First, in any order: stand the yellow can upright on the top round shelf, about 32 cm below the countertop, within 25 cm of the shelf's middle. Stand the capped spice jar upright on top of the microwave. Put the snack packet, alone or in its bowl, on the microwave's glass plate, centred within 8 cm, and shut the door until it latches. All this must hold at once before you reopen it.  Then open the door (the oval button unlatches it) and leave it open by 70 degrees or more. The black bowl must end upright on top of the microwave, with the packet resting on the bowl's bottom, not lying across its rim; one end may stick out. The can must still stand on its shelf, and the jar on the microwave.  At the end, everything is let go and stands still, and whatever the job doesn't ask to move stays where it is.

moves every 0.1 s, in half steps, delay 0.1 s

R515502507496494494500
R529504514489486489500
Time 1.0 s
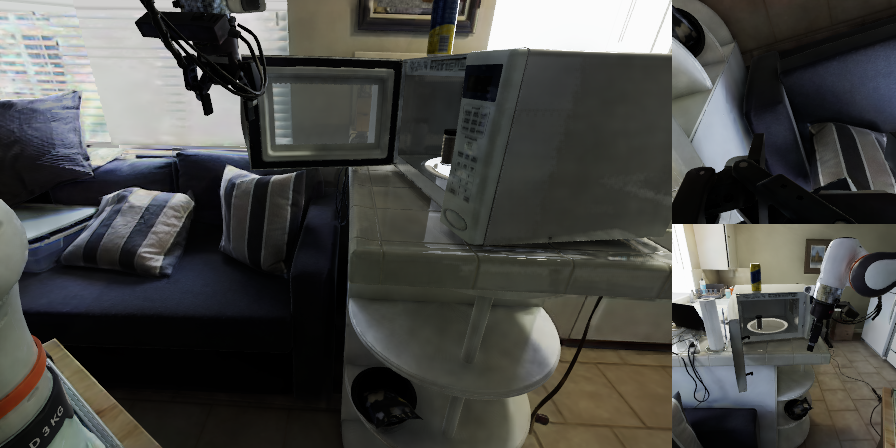C525 R451524418502598521405496530086e414443291

R554508524482476479500
R573508535476468474500
R583510542470464472500
R590510545468462470500
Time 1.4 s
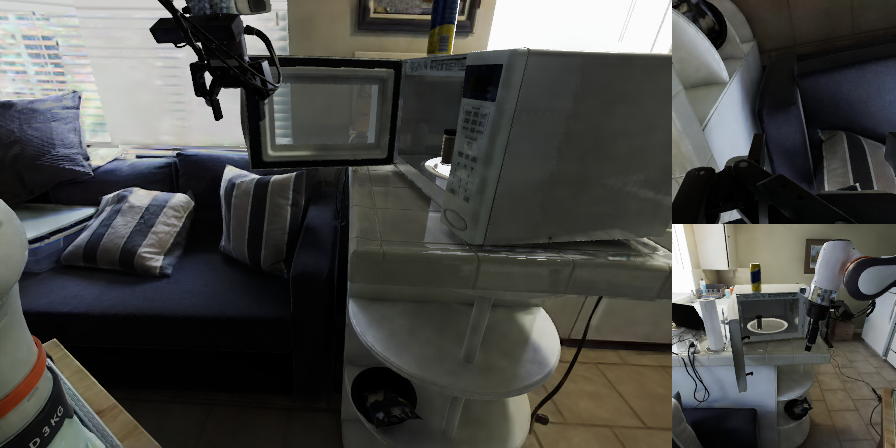C525 R457526420510598515402507519086e417443296

R592508549466462470500
R592506549466462470500
R592506549466462470500
R592504547466462470500
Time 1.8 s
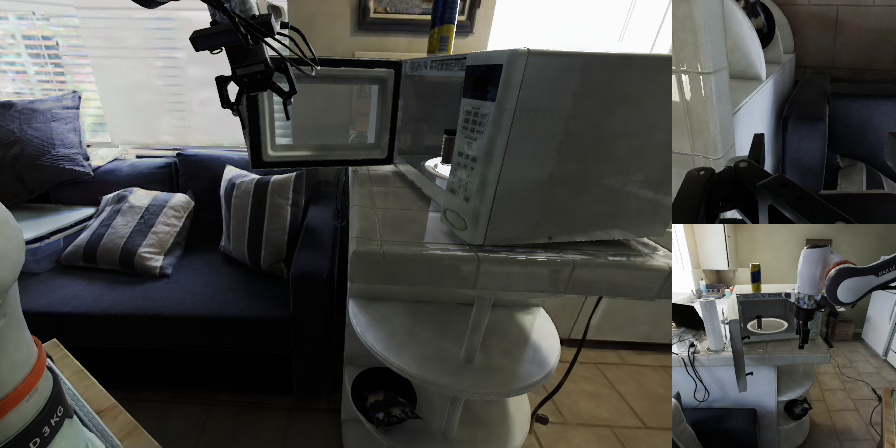C525 R471529426526597503403526496086e423443310

R592504547466462470500
R590504547466462468500
R590502547468462468500
R590502547468462468500
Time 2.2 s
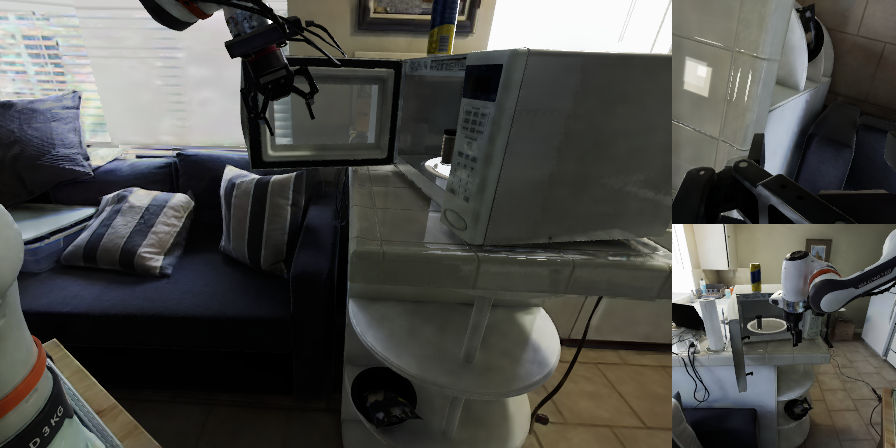C525 R482530431539592496410537476086e427445320

R590502545468462470500
R590502545466462470500
R590502545466464470500
R592502547468464468500
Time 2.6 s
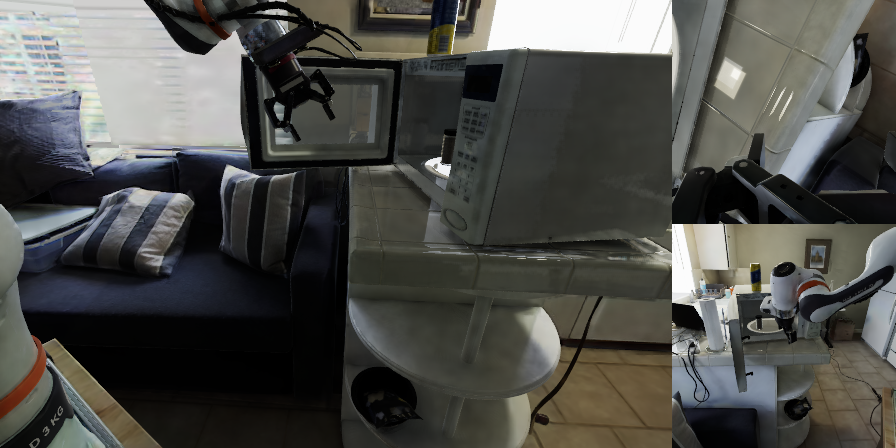C525 R494532437555583492424545454086e431448329

R592504547468464468500
R594504547468464468500
R594504547468464470500
R594504551470462470500
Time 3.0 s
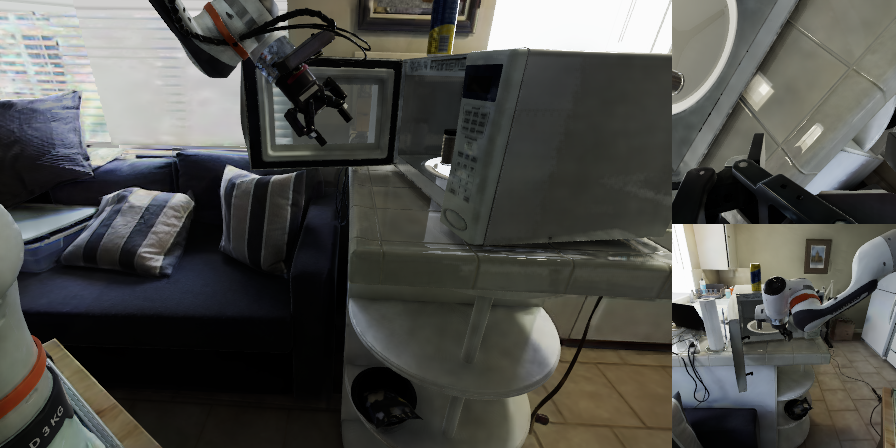C525 R508534443570570491444547432086e435452337

R592504555472462470500
R590504555472460470500
R590506555472460470500
R588506556470460470500
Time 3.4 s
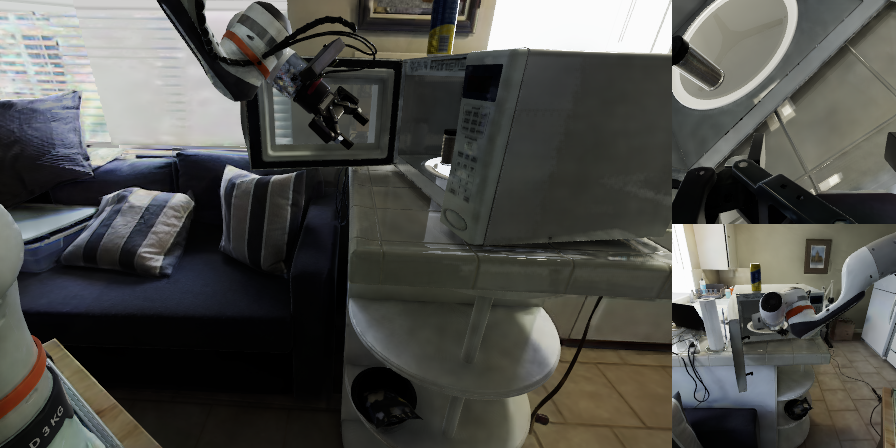C525 R521535449582558496466543417086e439456342

R588506554470460470500
R588508554470460468500
R588508554472460468500
R588510554472462470500
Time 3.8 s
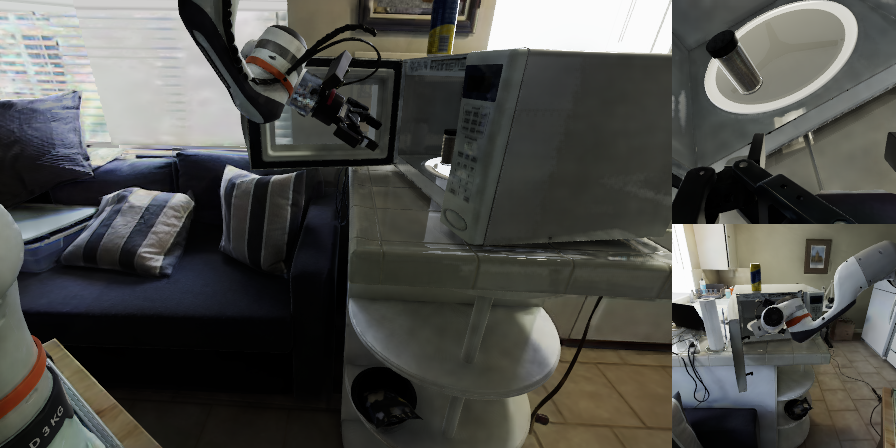C525 R533537455590544506489534406086e443460347

R588512552472462470500
R588512552470462470500
R565508541478472480500
R559508538481474481500
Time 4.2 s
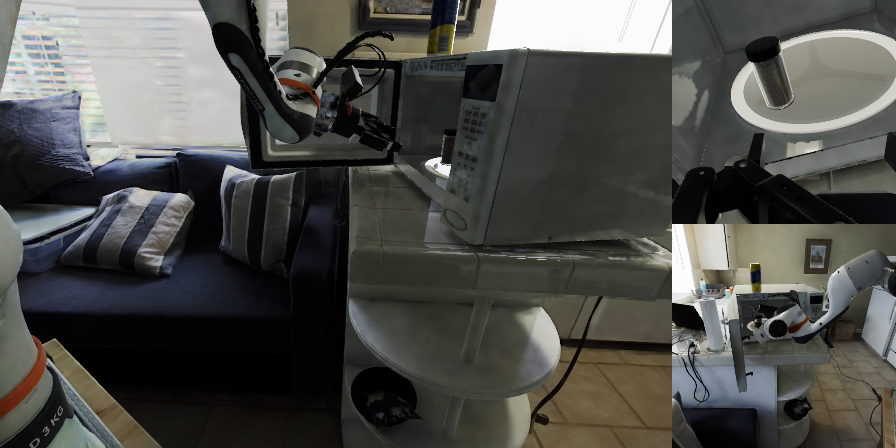C525 R543539459593533515508522403086e446463350

R553504538483474481500
R553502538483474481500
R542504529487480487500
R538504525487484489500
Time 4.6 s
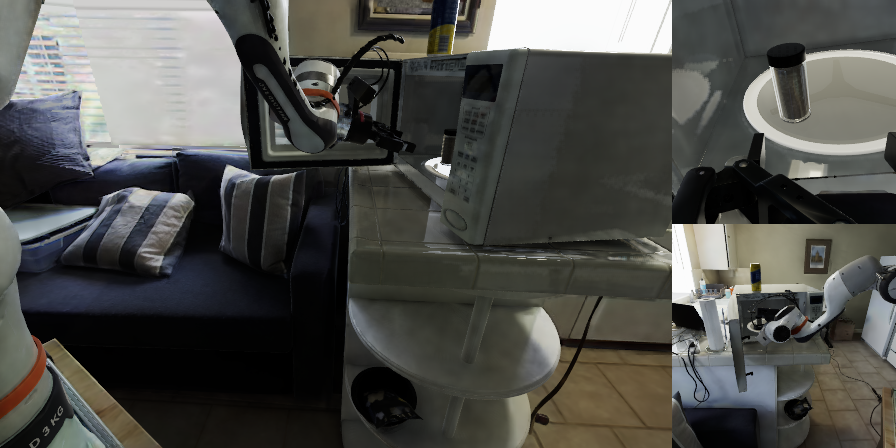C525 R551540463594525524522511403086e449467353

R532504526489484491500
R530502526489484491500
R530502524491486491500
R530502522491486493500
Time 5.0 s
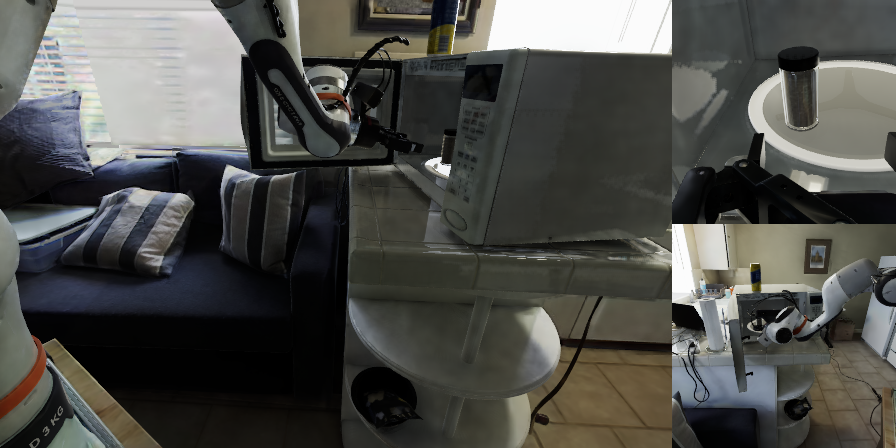C525 R555540464593522528528506404086e451469354

R528504520491488493500
R528504520493488492500
R523502518494490494500
R517502517496492496500
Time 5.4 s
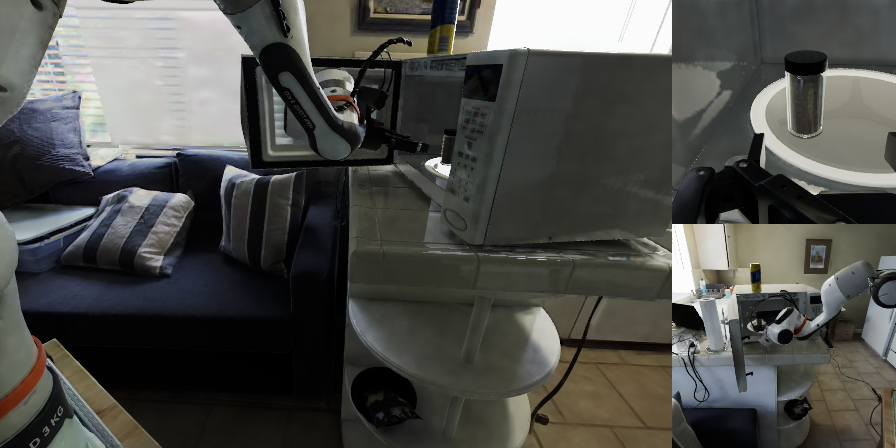C525 R557541465593520531531501405086e452470355

R513500515498494498500
R509500513498494500500
R509498513
R509498511
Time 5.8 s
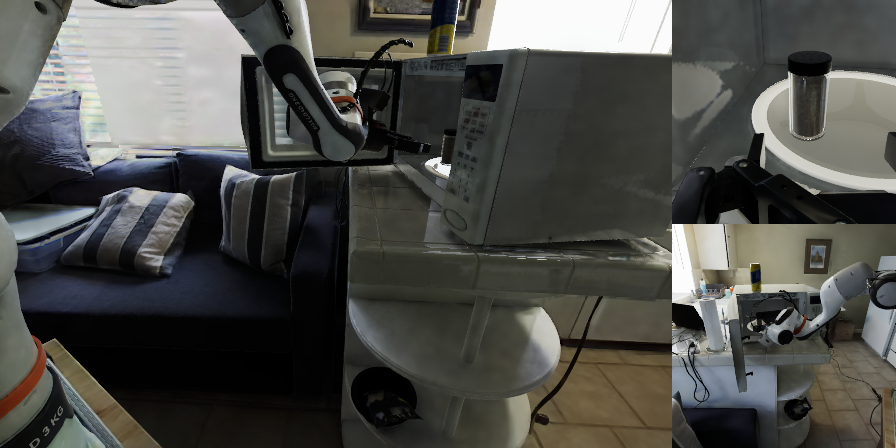C525 R558541466593519532533500406086e453471355

R509498509
R506500506
R502502504
hold
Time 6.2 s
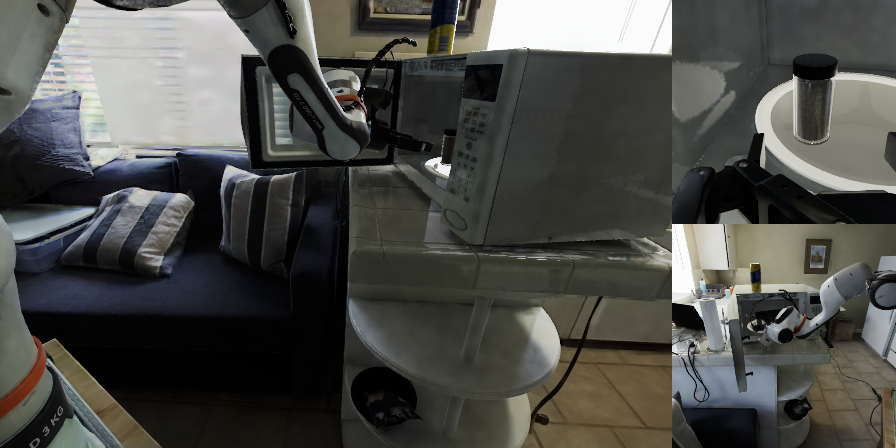C525 R559541467592520534534500406086e453471355

hold
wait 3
R520500505
R543502511
R572504519
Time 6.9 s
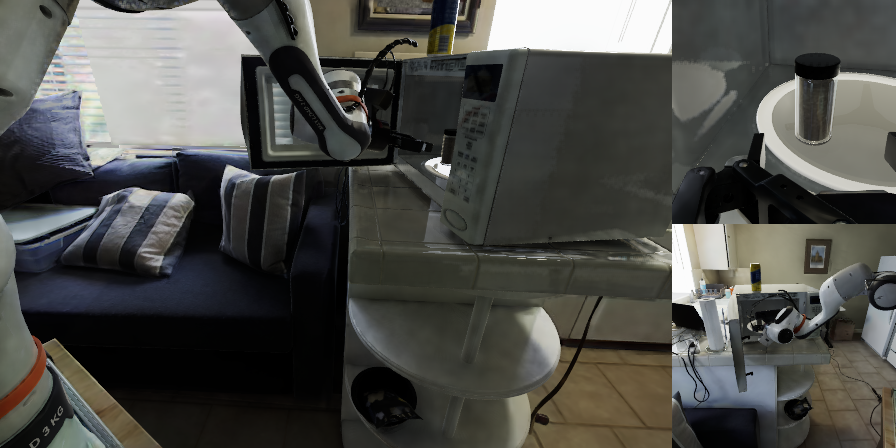C525 R560541468592520534535500406086e454473356

R590508523
R588512524
R580512526
R568512527
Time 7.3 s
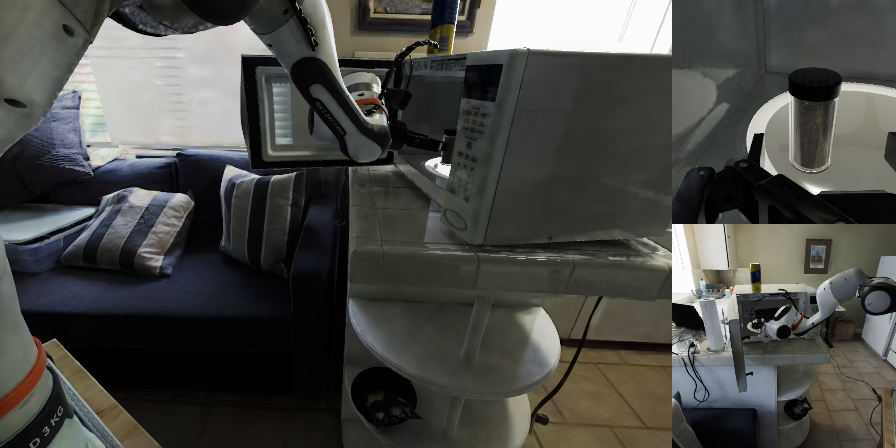C525 R572541470592519535535499407086e460479358

R556510528
R546508525
R538506523
R533506518
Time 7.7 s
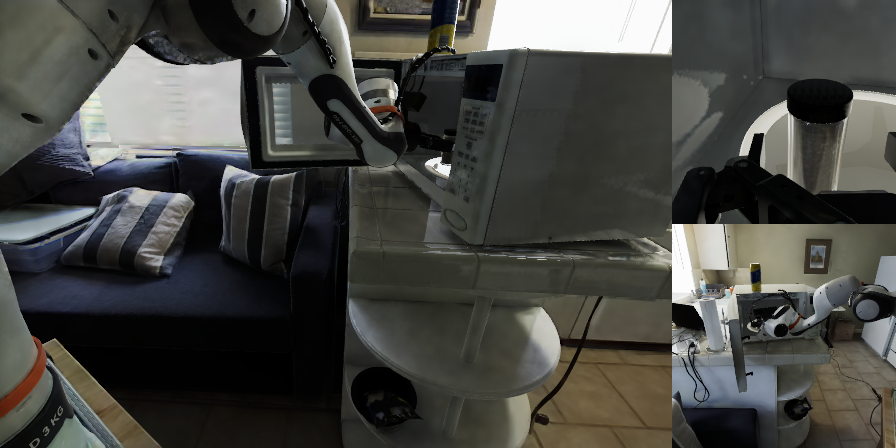C525 R579542472592519535536498407086e464486360

R525506514
R517506509
R508506505
R504506504502504504460
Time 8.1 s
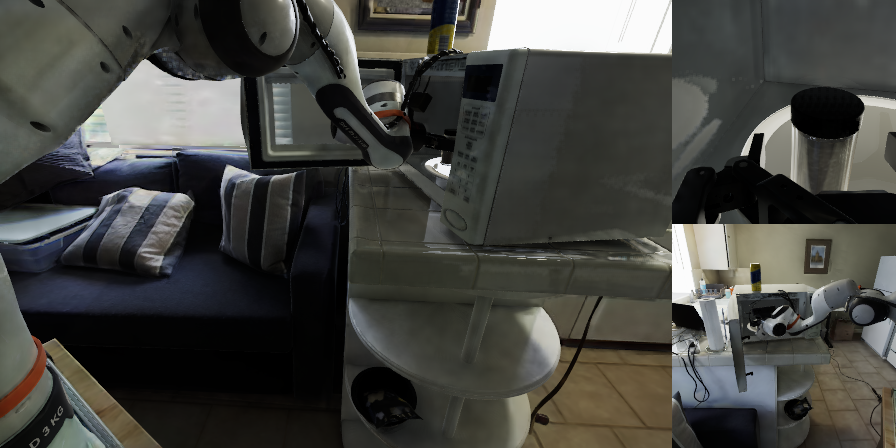C525 R582542474592518535536498407086e466489361

R502504502502504504460
R502506502502504504460
R502504500502502504460
R502504500502502502460
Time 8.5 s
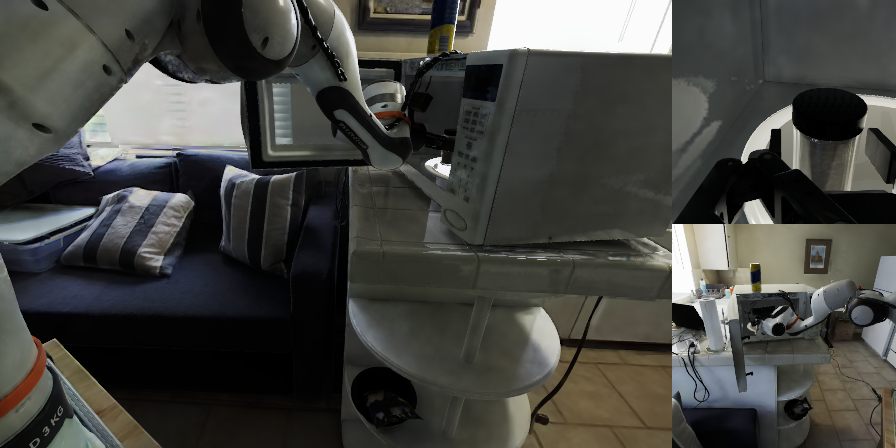C525 R582542474592519534535499406058e466490361

R500502500500500502460
R500502500500500500460
R500502498500500500460
R500502498500500500460
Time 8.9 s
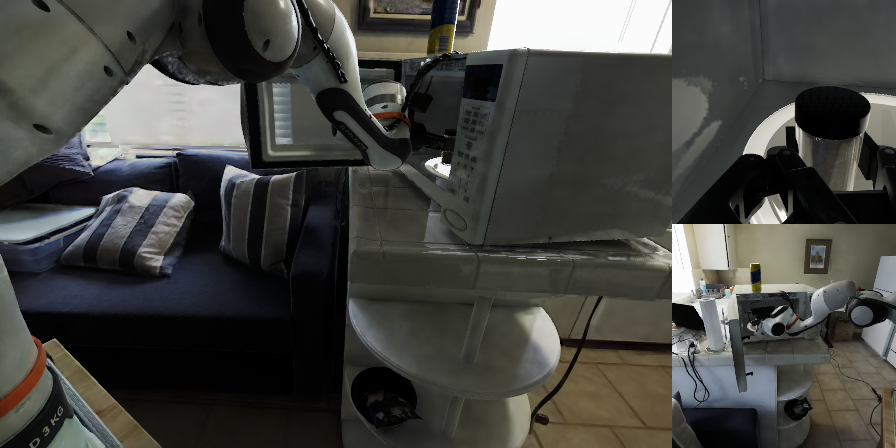C525 R582542474592519534535500406043e467491361

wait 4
R500490498
R500478498
R500478498
R500478500
R498478500
R498478500
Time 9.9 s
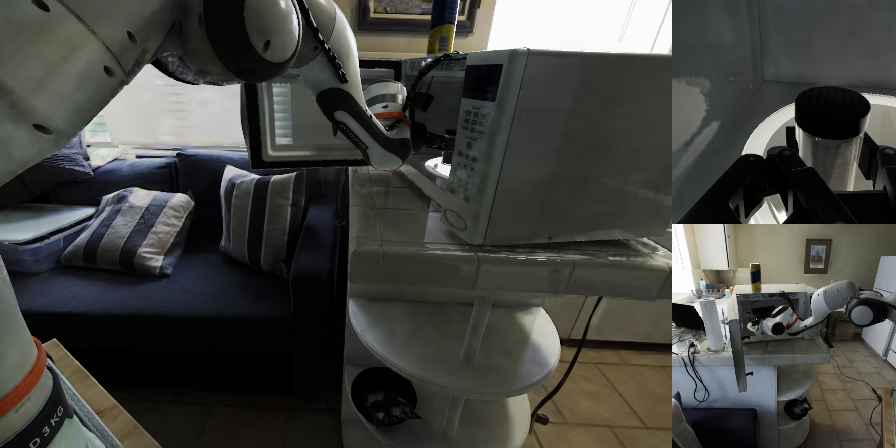C525 R583542474592519534535500406043e467491361

R498480500
R498480500
R496482500
R496486498
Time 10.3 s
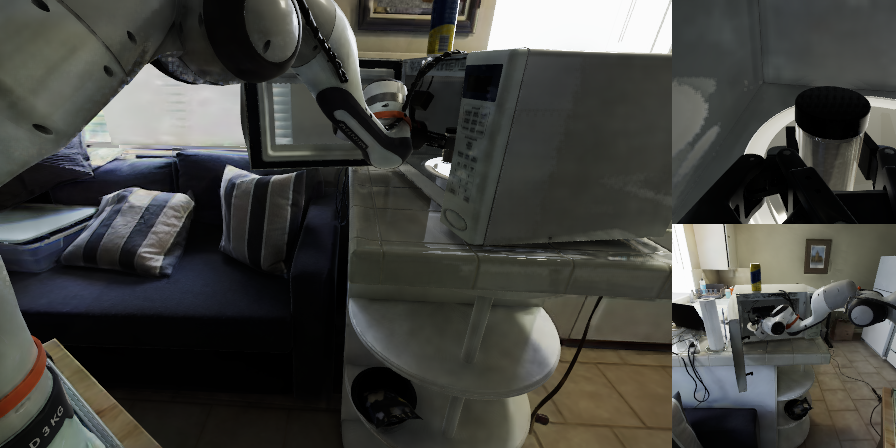C525 R583541474592519534535500406043e467490361

R496492498
R498498496
R498504496
R498506496
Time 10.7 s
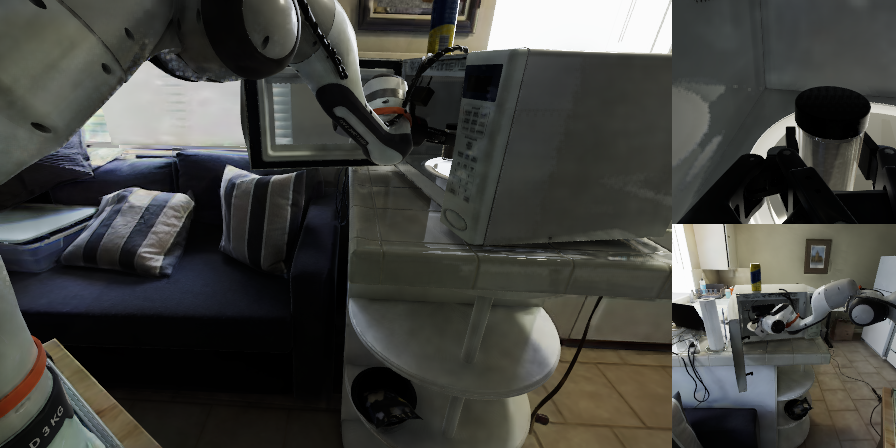C525 R583539475592519534535500406043e467490361

R498506496
R498504496
hold
hold
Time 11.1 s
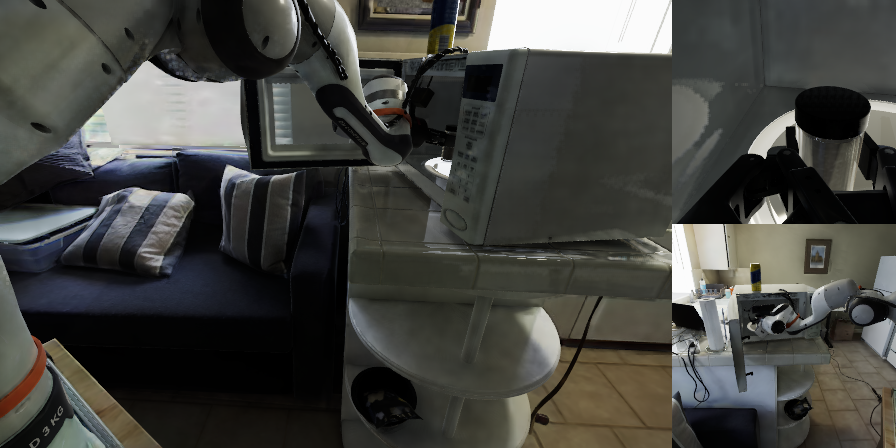C525 R583540474592519534535500406043e467490361

hold
hold
hold
hold
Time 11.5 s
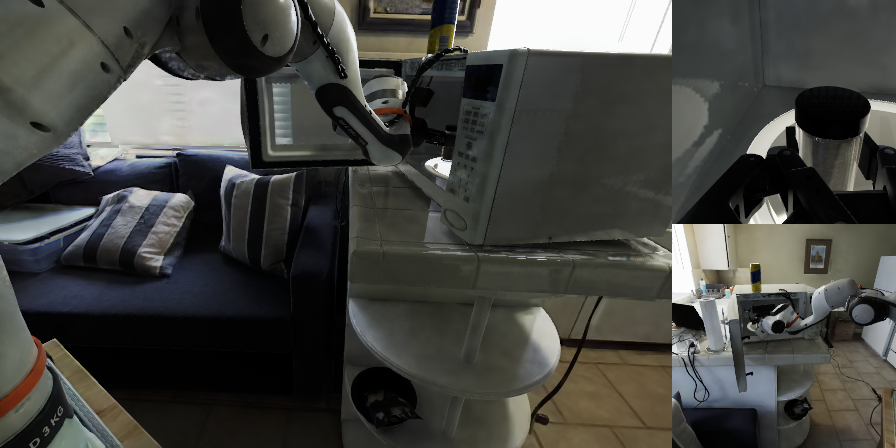C525 R582539474592519534535500406043e466489360

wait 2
R473498490
R449498482
R422494472
R409486463
